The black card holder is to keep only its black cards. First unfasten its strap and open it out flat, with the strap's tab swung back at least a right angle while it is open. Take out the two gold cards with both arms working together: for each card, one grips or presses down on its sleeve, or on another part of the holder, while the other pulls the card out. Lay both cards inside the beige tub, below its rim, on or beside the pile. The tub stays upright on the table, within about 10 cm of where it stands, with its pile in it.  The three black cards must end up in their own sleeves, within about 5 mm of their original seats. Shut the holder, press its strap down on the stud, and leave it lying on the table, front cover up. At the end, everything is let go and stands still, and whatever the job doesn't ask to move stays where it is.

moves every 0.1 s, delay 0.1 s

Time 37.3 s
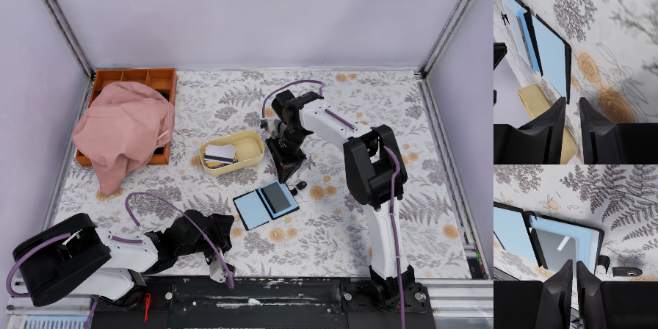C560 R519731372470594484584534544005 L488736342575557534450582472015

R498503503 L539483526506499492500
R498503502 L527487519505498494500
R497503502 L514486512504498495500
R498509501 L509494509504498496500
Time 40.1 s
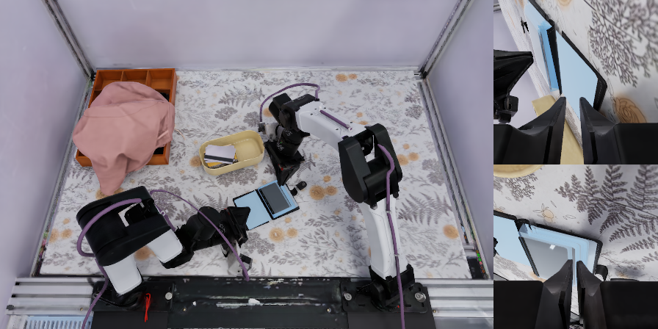C560 R520735372472594482584533544005 L498736348580547538458588478015

R498500502 L498503499
R497506501 L498503499
R497512500 L498503499
R497511499 L499503499
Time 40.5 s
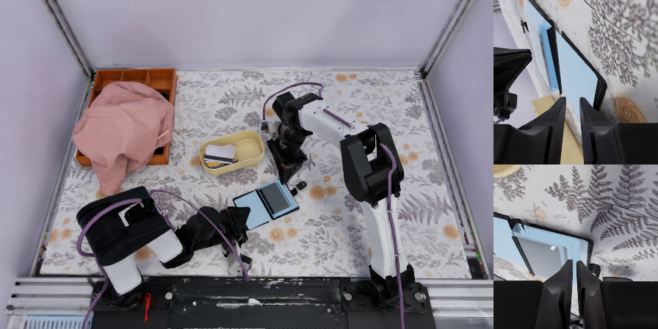C560 R520736373472594483584533544005 L498736348579547538458588478015

R497507499 L499503499
R497502500 L499503499
R497502500 L499503499
R494502498 L499503499
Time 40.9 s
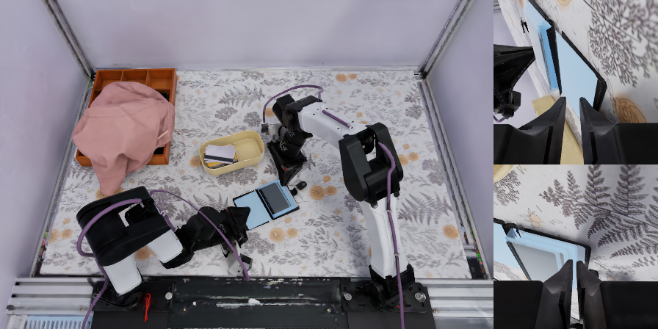C560 R520737373472594483584533544005 L498736348579547538458588478015

R491502497 L499503499
R488502495 L499503499
R486502494 L499502499
R485502494 L499502499
R485502494 L499502499
R484502493 L499502499
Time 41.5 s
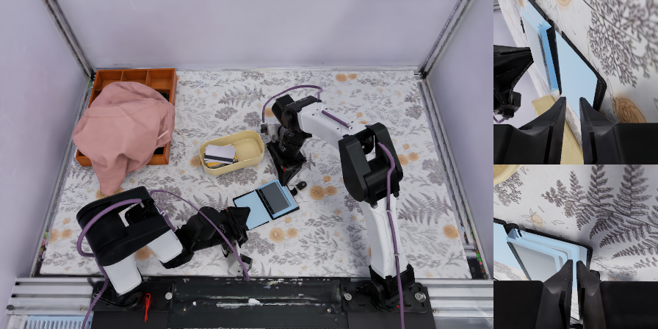C560 R520737372472594483583533544005 L498736348579547538458588478015

R484502493 L499502499
R484502493 L499502499
R484502493 L499502499
R482502492 L499502499
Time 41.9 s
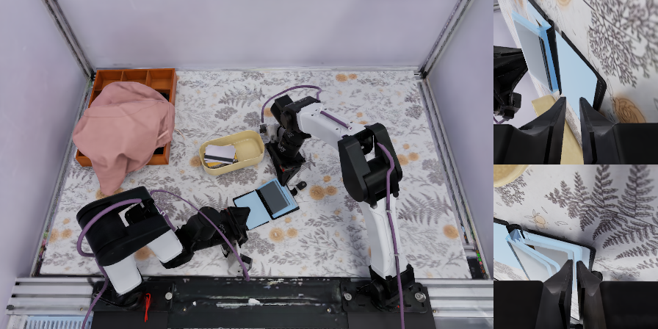C560 R519737372472594483583533544005 L498736348579547538458588478014

R479502491 L499502499
R478502490 L499502499
R477502490 L499502499
R476502489 L499502499
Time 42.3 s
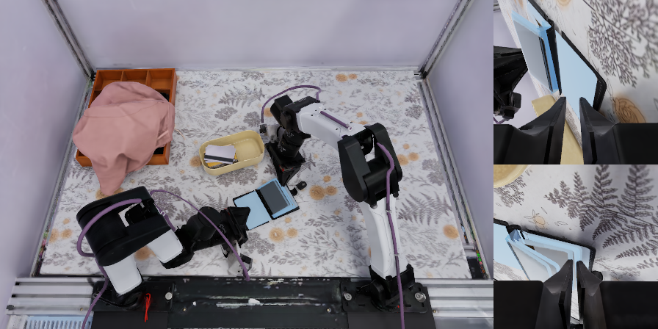C560 R519737372472595483584532544005 L498736348579547538458588478014

R475502489 L499502499
R476502489 L499502499
R478502490 L499502499
R481503492 L499502499
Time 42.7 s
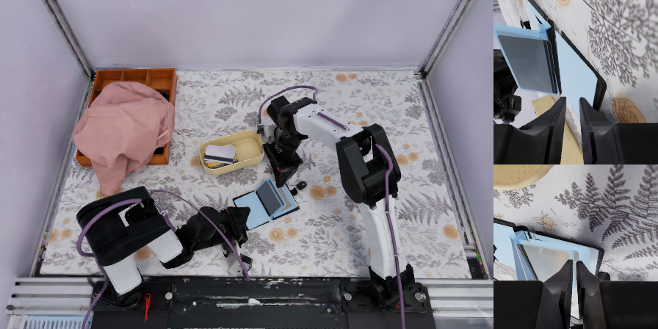C560 R517737371473595483584532544005 L498736348579548538458588478014

R484503493 L499502499
R491496497 L499502499
R496490499 L499502499
R499486501 L499502499
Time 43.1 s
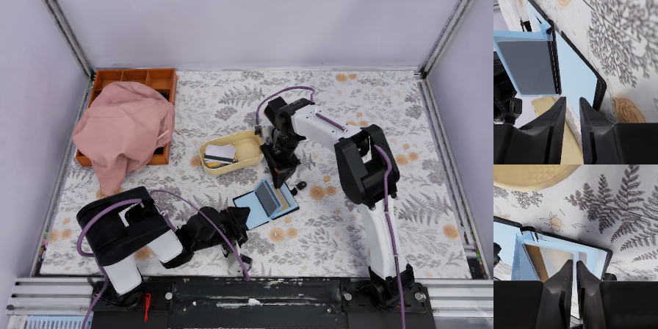C560 R516737371472595483584533544005 L498736348579548538458588478014

R501482502 L499502499
R501482503 L499502499
R503484504 L499502499
R505486504 L499502499
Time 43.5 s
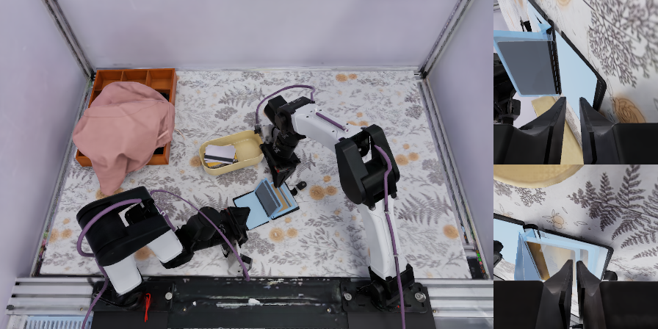C560 R516736371472594483583533545005 L498736348579548538458588478014

R507487505 L499502499
R508488506 L499502499
R507488506 L499502499
R505488505 L499502499
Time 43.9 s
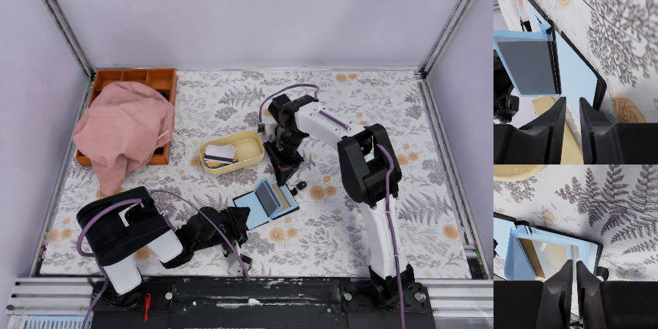C560 R519736372472594482583533544005 L498736348579548538458588478014

R503488504 L499502499
R500488502 L499502499
R498488502 L499502499
R498488502 L499502499
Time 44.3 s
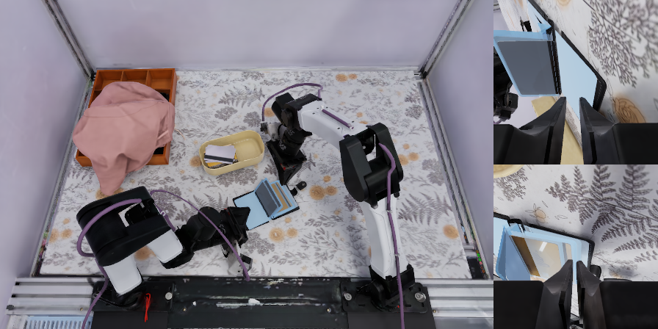C560 R520736372472594482583533544005 L498736348579548538458588478014

R498488502 L499502499
R498490501 L499502499
R499492500 L499502499
R500495500 L499502499
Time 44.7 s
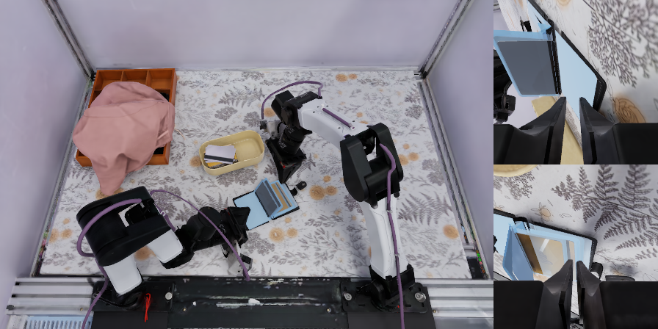C560 R520734373471594482583534545005 L498736348579548538458588478014

R500495501 L499502499
R500496502 L499502499
R500497501 L499502499
R499497501 L499502499
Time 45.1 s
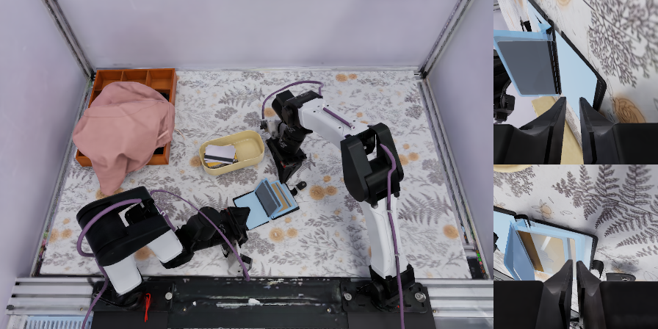C560 R520733373471594482583534544005 L498736348579548538458588478014

R499497501 L499502499
R499497501 L499502499
R499497501 L499502499
R499497501 L499502499
R499497501 L499502499
R499498501 L499502499
L499502499
L499502499
L499502499
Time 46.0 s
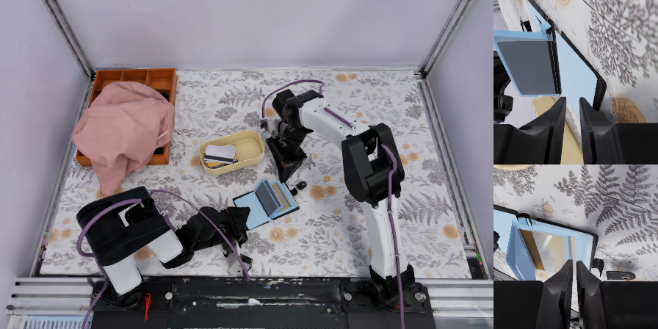C560 R520733373471594482583534544005 L498736348579548538458588478014

L499502499
R497496498 L498487499
R494492495 L497472498
R493491495 L496466498
R489487491 L494467497
R485485487 L496465499506502495500
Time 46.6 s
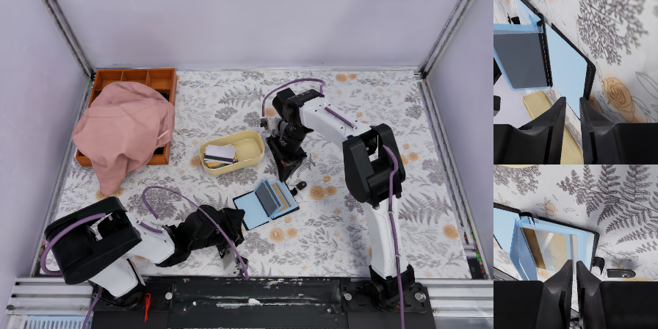C560 R519731373470594484582534545005 L493736345573558535450581470015

R479488480 L497462501509503491500
R475492476 L496457501511503489500
R473497472498502498500 L503458504512503487500
R472503469498503498500 L512460506512505487500
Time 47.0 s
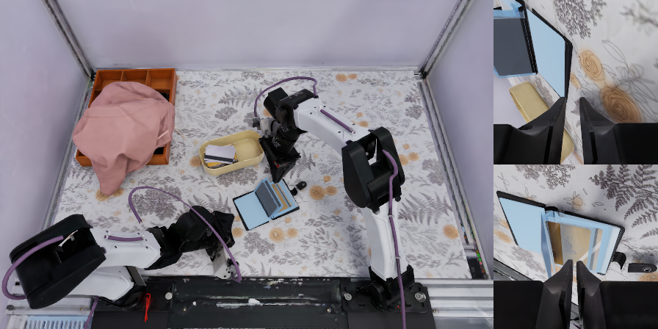C560 R513727369470594484582534547005 L487735342570562535448578466015

R472508468497503497500 L518464509512505487500
R471512469497503497500 L520464510512505487500
R468515475498504498500 L522461511513505486500
R467517477498504498500 L523460512514505485500
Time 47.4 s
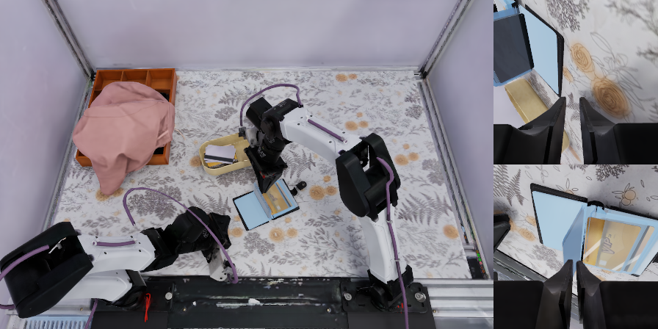C560 R504726361470594483581534547005 L485735341569564534447577465015

R477516484499504497500 L523460512514505485500
R487515490498504497500 L522461513513504485500
R508513505498504496500 L519464512512503486500
R524511518498504496500 L517469511510502488500
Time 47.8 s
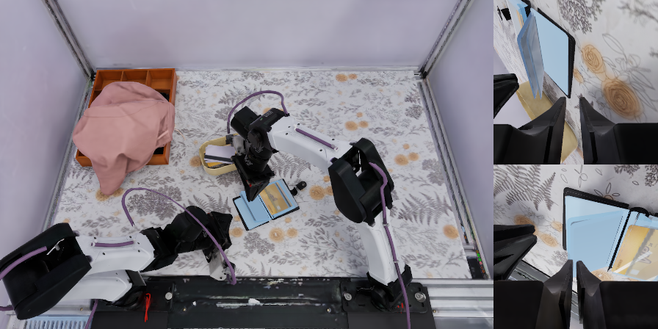C560 R497726356469594484581535547005 L486732342572560534448580470015

R530510522498503496500 L514475509508501490500
R538510527498502496500 L511480507506500492500
R539511526498500497500 L508484506504500493500
R530512518498498497500 L506488505503500495500
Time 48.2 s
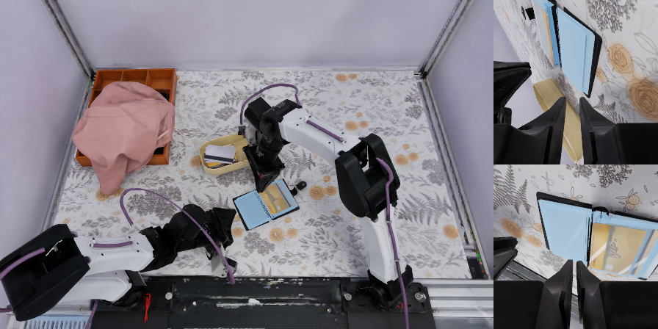C560 R505726363468594485583535543005 L489728343576553536453585475015

R531519516497497496500 L514494508502500497500
R531525516497496497500 L522499512
R526526512496497496500 L522502511
R517526505496497496500 L526503514501499498500
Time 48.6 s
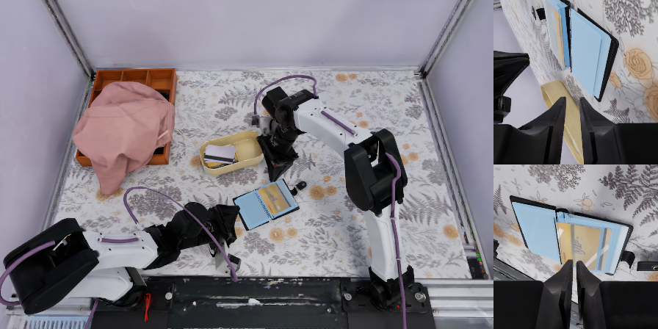C560 R514726371468594488583534544005 L493728346577552536454586476015

R509522499495498496500 L526502513502498496500
R504519496496498497500 L522503512501498497500
R502522494496498497500 L520503511501497497500
R502525494495498497500 L517500511502497496500
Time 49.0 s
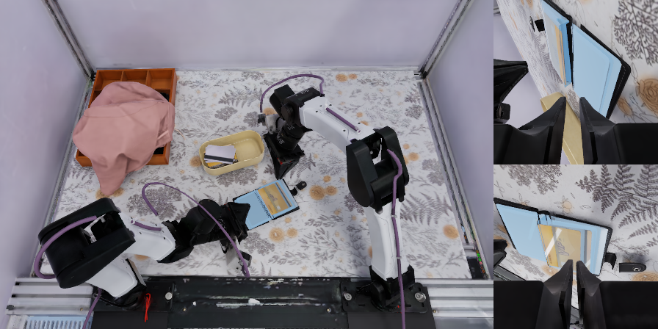C560 R517727373468594488583534544005 L499730348579550536455586478015

R502528493495498496500 L517503510502497496500
R502529493495498496500 L514506509501497497500
R502529493495499496500 L510502507501497497500
R503531492494499496500 L509500506500497497500
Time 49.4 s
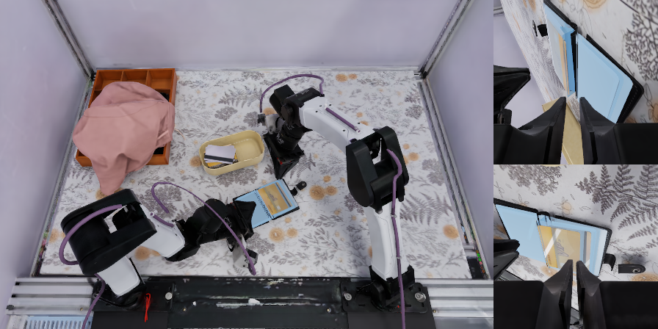C560 R516727373468594488583534545005 L502732350579548537456587479015

R503533491494499496500 L509500505500498498500
R503534491494499496500 L508505505
R503535491494499496500 L508509505
R502533491494499496500 L507509504
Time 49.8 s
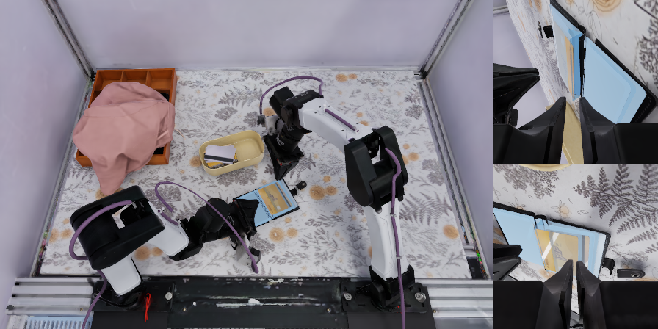C560 R516730373468594488583534545005 L504732352580546538458589480015

R502530492495499496500 L505506503
R502528491495499496500 L504503502
R503526491494499496500 L503501501
R503526490494499496500 L503502501
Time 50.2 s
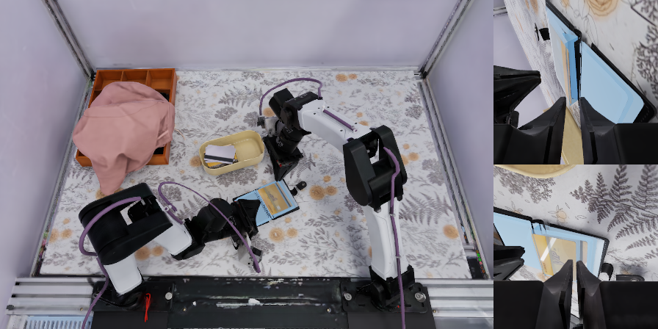C560 R516731373468594488583534545005 L505733352580546538458589480015

R503525490494499496500 L503503501
R503525490494499496500 L502503501
R503523491495499496500 L500504501
R501515493497499497500 L498503500
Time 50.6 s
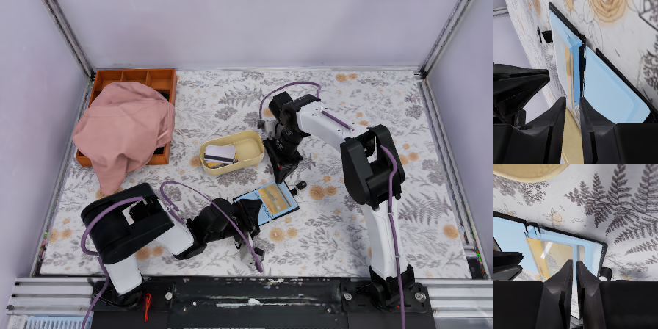C560 R517735372470594485583534544005 L506733352580546538459589479015

R500505498 L498503500
L499502500
L499502499
L499502499
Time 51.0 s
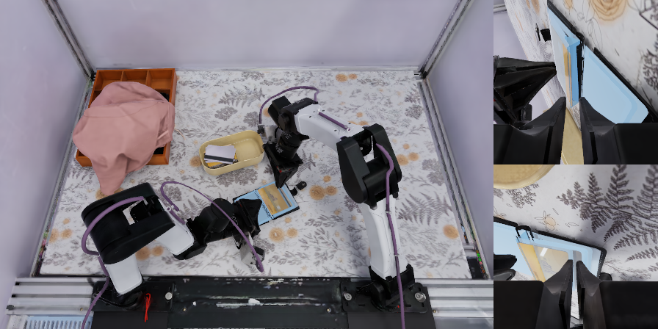C560 R517737371471594483584534543005 L506734352580547538459589478015

L499502499
L499502499
L499502499
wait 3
L504503501
L509504503
L509504503
L506501503
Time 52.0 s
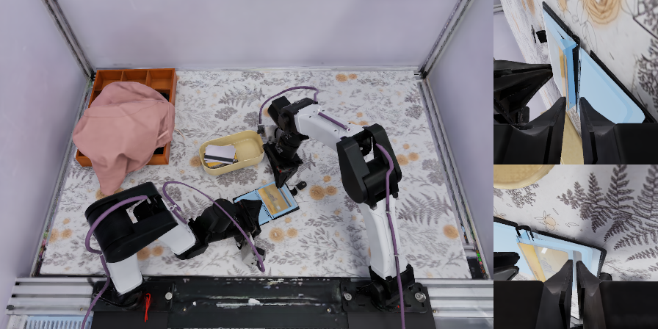C560 R517737371471594483584534543005 L507735353579547538458588478015

L505500502
L507500503
L510499505
R500502500 L512499506
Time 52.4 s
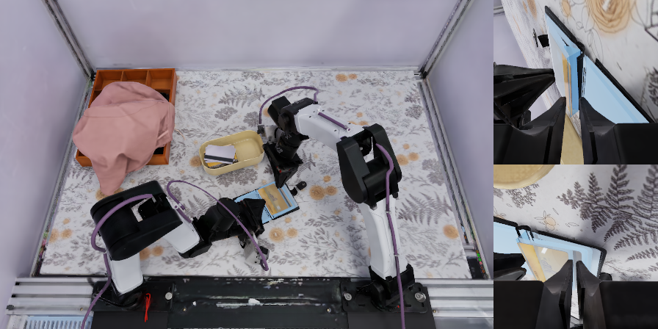C560 R517737371471594483584534543005 L510735354579547538458588478015

R500503500 L508498504
R500504500 L505499502
R500504499 L501500500500499500486
R500505499 L501500500500499500486
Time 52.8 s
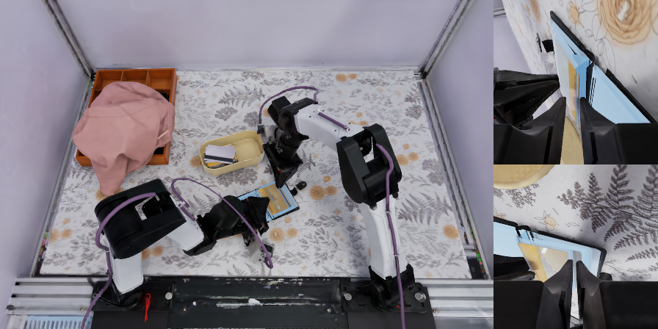C560 R517737371471594483584534543005 L511735355580547538458588478012

R500505499 L501499501500500499492
R500505499 L502498501
R500505499 L497499499
R500505499 L492500497
R500505499 L488501494
R500505499 L484502491
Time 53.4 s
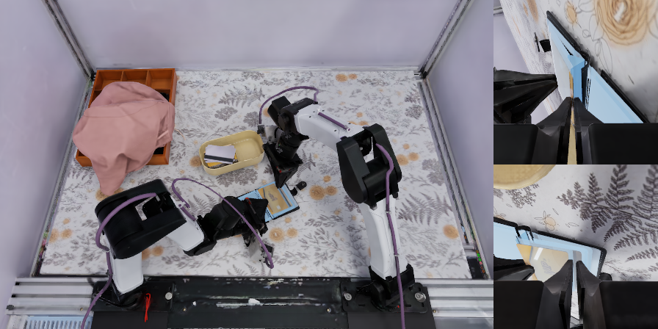C560 R517737371471594483584534543005 L511735354579547539459588478003

R500505499 L481503489
R501505499 L479504489
R501505499 L477506488
R501505500 L475507488
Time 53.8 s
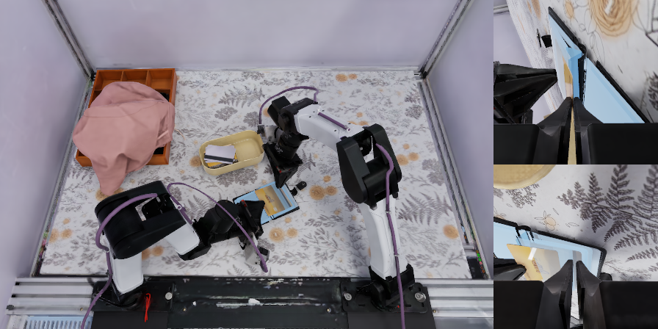C560 R517737371471594483584534543005 L508734352581544539461590480003

R500505499 L476504488498500503499
R501505500 L478501489497500503499
R501505500 L480499490497500504499
R500505500 L483501493497500504499
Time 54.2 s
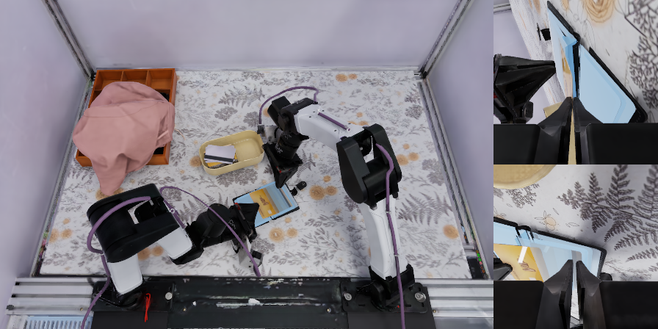C560 R517737371471594483584534543005 L505733351581544540461590480002

R501505500 L485501493497500503499
R501505500 L485501494498501503500
R501505500 L484500493498501502500
R500505500 L484498493498501502500
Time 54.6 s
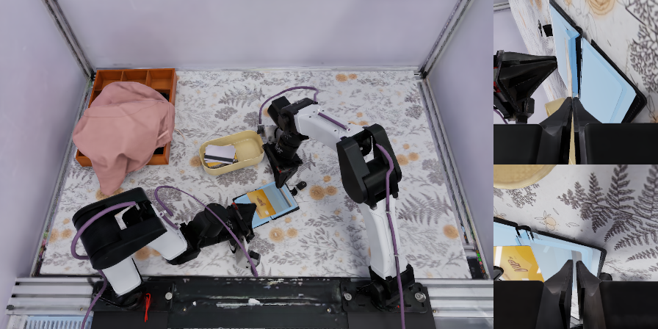C560 R517737371471594483584534543005 L503732350580545540460590479001

R501505500 L486498493
R501505500 L489500493
R501505500 L490502494
R501505500 L491505495
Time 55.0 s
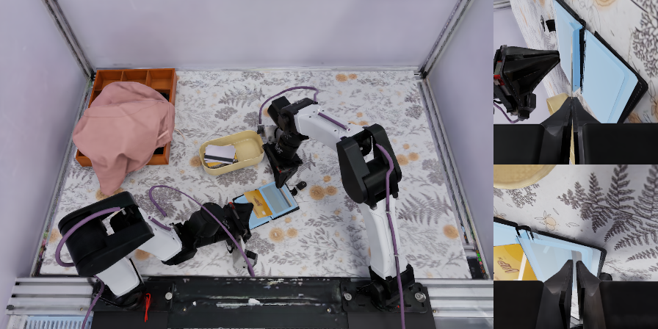C560 R517737371471594483584534543005 L501730349580545540460589479000

R501505500 L491504495
R501505500 L492503495
R501505500 L492502496
R501505500 L494501497
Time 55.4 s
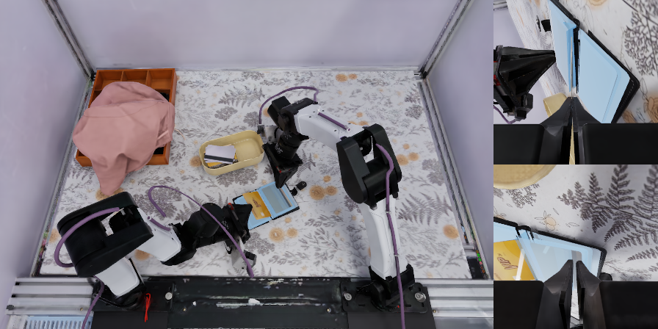C560 R517737371471594483584534543005 L499731348579547539459588478000

R501505500 L498499498
R501505500
R501505499
R501505499
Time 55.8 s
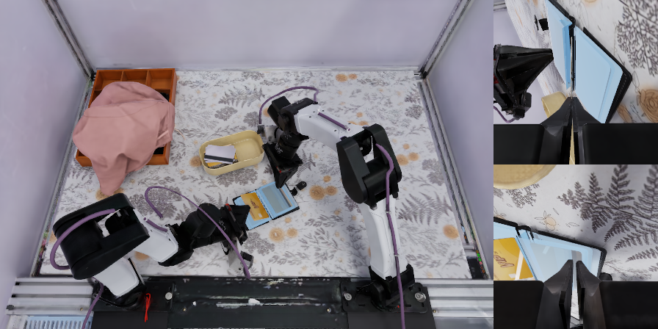C560 R517737371471594483584534543005 L499731348580547538459588478000

R501505499
R501505500
R501505499 L499485500
R501505500 L497470501
R501505499 L497467501
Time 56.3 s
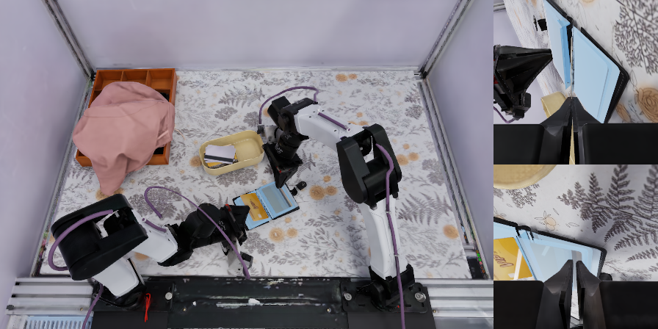C560 R517737371471594483584534543005 L498730348580547538459588478000

R499492499 L498466503
R497479499 L498474505498499503500
R501473501 L496481509496493505500
R506467505 L496480513497487504500
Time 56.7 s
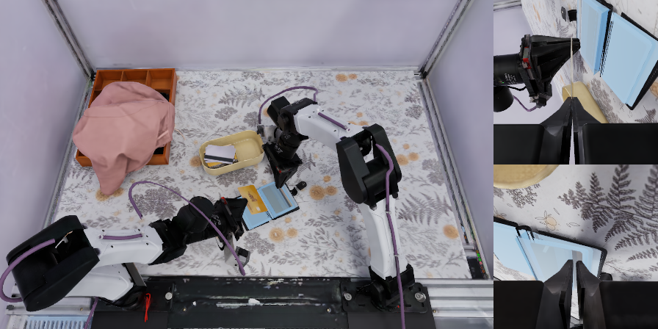C560 R516736370472594483583533544005 L497717348581544539461590480000

R521473514 L494486521496480503500
R535480520 L490493527496474503500
R546486524 L489496530496471502500
R551489527 L489499532497469501500
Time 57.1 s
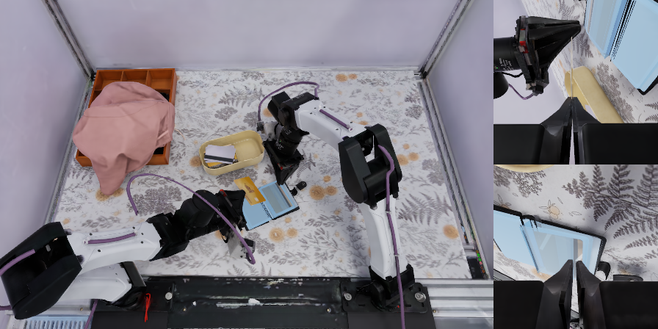C560 R522733373472594482583533545005 L495714353572547551462588472000

R549491527 L489500533497468501500
R546493525 L489498533498468500500
R533495517 L490495533499467499500
R521494509 L490494532500467498500
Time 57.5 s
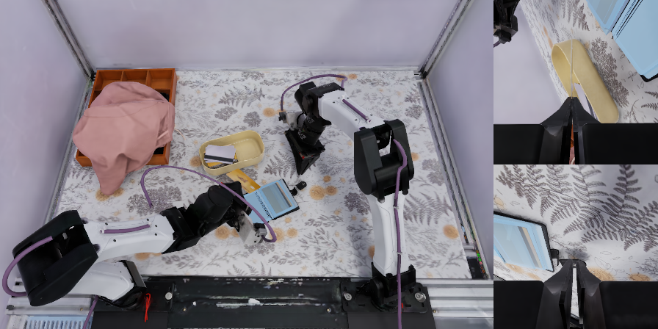C560 R534733380471594484584533543005 L493715360557551564467586461000

R510491504 L489496531500468499500
R505490503 L488497531500468499500
R505490503 L487497531500468499500
R505490503 L486497531500467499500
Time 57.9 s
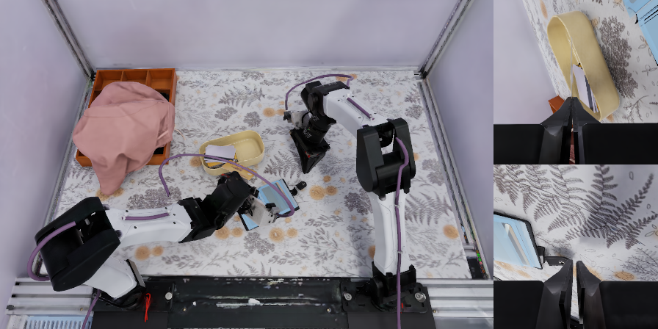C560 R536734381471594483583533545005 L491715368539552576478585453000

R504491503 L484497531500467499500
R504494502 L481498531500466500500
R503496501 L480499530500466501500
R503498500 L480500529500466501500
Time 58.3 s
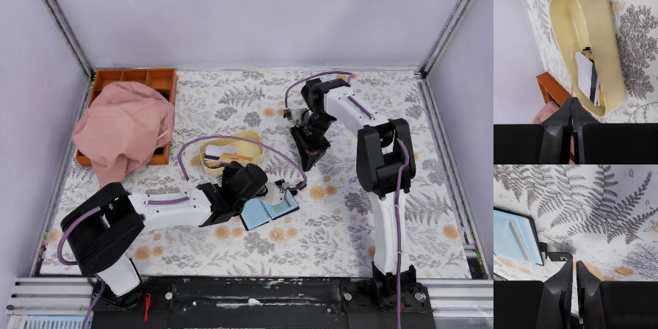C560 R537732381471594483583533545005 L489715378516554583493584447000

L480501526500468502500
L479501522501471502500
L480501518501475503500
L483500511502481503500
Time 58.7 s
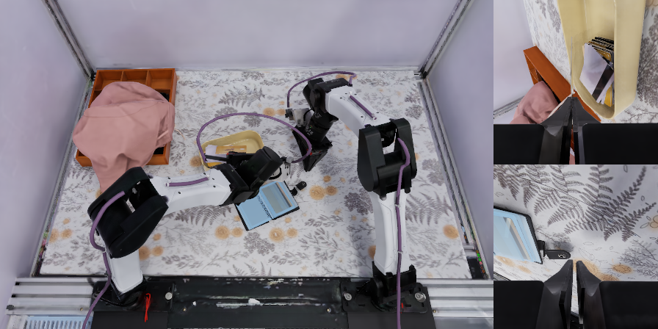C560 R537732381471594483583533544005 L487715385496555583506583445000

L486499509502484503500
L487498509502485503500
L489498511502485503500
L489498513503484503500
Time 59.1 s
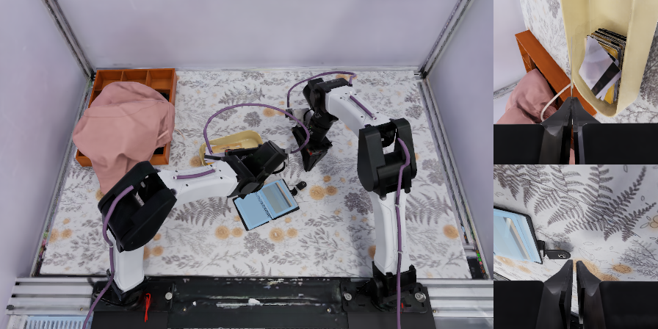C560 R537732381471594483583533544005 L485716388487556581511583445000

L488499512503485503500
L488498510503486503500
L489498507503489503500
L491497505503491503500
